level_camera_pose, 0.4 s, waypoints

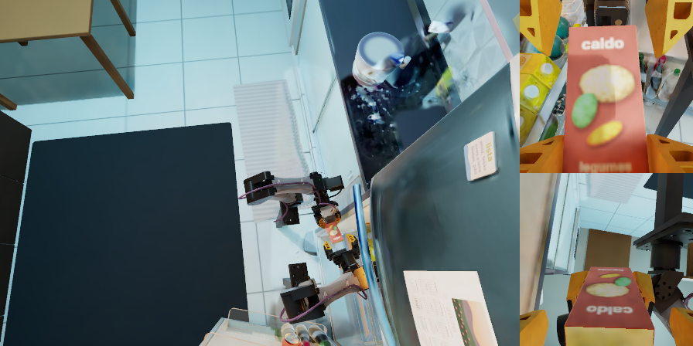R 317 1211 110, -18 54 82, -95 13 -30, 77. L 295 1235 180, 31 46 -83, -95 10 -30, 46. Camera 1248, 0 95 31, 100 0 0
R579803277482554582405513470077 L574809295531546417405510470046

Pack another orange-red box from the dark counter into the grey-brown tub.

R579803278481555581405511470078 L574809295531546417405510470035
